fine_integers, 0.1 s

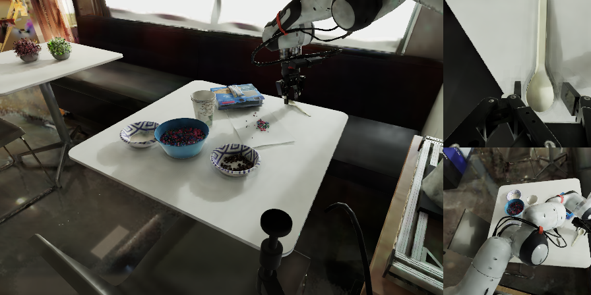R 557 -417 19, -24 10 -97, 44 90 -1, 53. Camera 147 624 525, 49 -65 -57, -80 -60 0
55681,-41681,1925,-6501,-28095,-638,5271

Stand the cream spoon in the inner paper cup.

55952,-41998,1617,-6566,-28232,-750,5236
